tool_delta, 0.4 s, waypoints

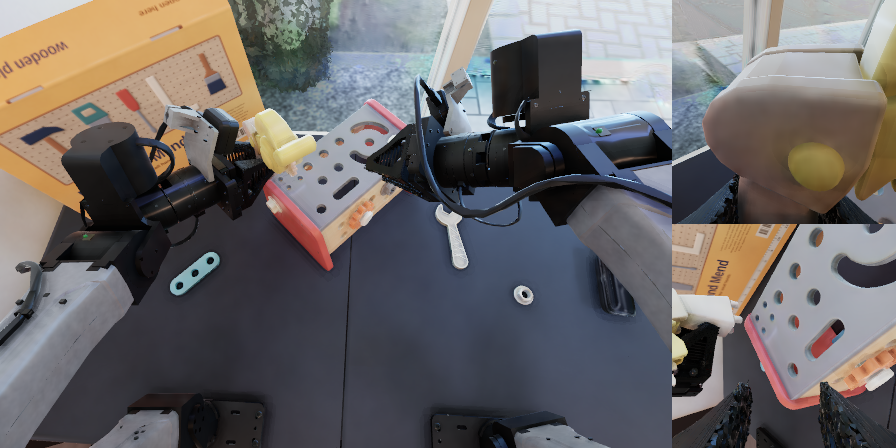R 51 377 238, -73 60 32, 64 77 0, 35. L -111 397 273, 71 29 64, 69 -13 -71, 37. Camera 614, -2 92 39, 100 3 0

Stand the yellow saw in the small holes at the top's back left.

R500500500500500500501 L510505503500510506463
